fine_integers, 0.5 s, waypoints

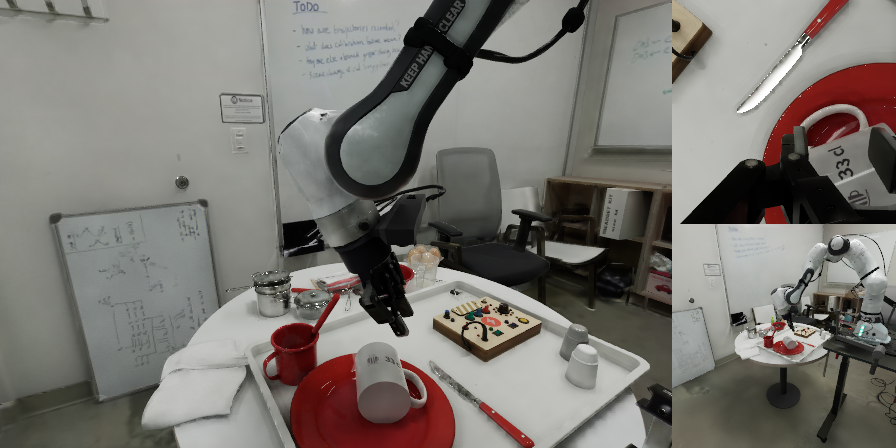R 483 175 162, -23 -40 -89, -63 76 -18, 40. Camera 127 485 445, 85 -46 -26, -48 -87 -3
48322,17550,16180,8800,-26064,4402,3954

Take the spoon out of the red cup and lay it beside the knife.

57138,26990,16618,15262,-20819,8481,4027
